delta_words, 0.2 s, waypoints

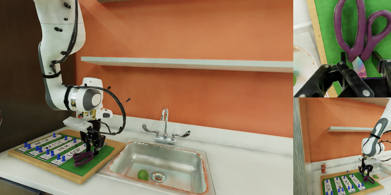R -239 371 629, -2 100 0, -89 -2 46, 45. Camera 532, 1 16 99, 100 -5 0

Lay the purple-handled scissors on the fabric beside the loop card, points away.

R down 8 near 3 tipright 1 close 39
